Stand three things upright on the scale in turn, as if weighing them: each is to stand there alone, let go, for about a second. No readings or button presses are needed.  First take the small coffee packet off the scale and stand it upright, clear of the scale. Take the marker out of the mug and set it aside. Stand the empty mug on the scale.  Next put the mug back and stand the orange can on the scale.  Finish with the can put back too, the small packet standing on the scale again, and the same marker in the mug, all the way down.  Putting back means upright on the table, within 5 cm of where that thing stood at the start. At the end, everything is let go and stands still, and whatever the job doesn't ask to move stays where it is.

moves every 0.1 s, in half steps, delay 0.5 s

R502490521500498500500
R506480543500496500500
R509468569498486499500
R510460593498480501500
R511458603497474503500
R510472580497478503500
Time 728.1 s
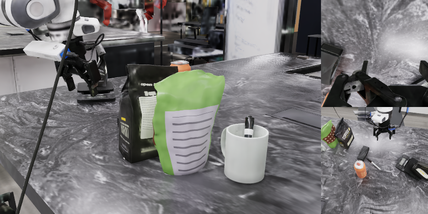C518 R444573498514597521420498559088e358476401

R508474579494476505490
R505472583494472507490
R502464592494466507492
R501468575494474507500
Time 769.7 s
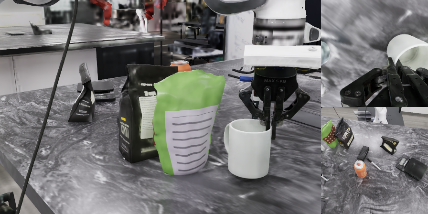C518 R552568416502600500403501523007e433492437

R518482580
R503480582502502501493
R488478584
R472474594502504501493
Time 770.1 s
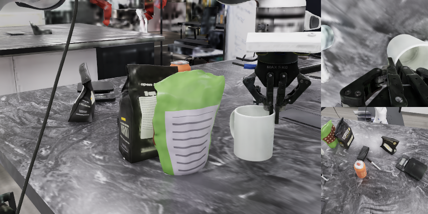C518 R557565427502600499403502524007e435495440

R473474577
R453468574
R434466566
R417466569
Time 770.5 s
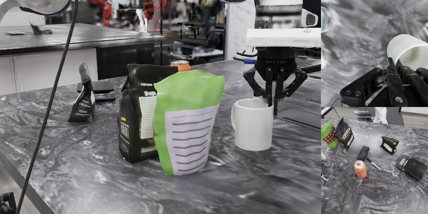C518 R559565438502600499403503525007e436497443

R423468556
R418470559
R414474558505500497493
R406476562
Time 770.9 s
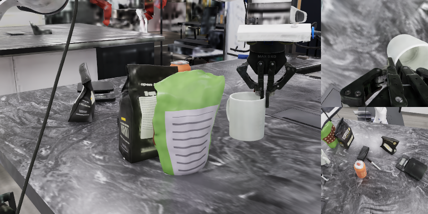C518 R556563449502600498404503527007e433495446

R418480553505500497493
R413478555507498498493
R411478555507498498493
R405478561505498497493
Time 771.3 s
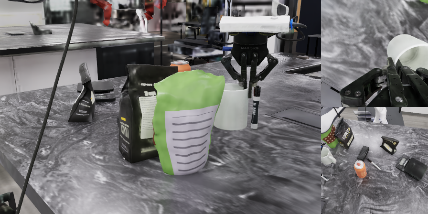C518 R548560457501600497404502527007e426490448

R418480553505498497493
R413480555505498497493
R410480557507498498493
R405480561507498498493
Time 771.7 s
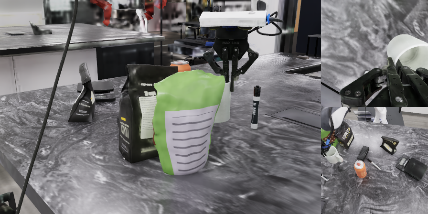C518 R538558464501600497404502527007e418484447

R418482553507498498493
R415480554506498495493
R413480553506498495493
R407480560505498497493
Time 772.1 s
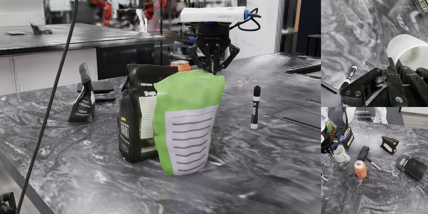C518 R528557471501600497404502527007e411479445

R418482551505498497493
R419482555505496497493
R416484557505496497493
R412484564505498497493
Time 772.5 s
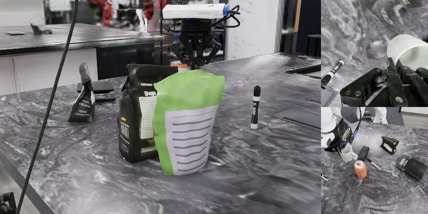C518 R517555480501600497404502527007e404476442

R426486553505498497493
R427486557505498497493
R427486562505498497493
R423486569505498497493
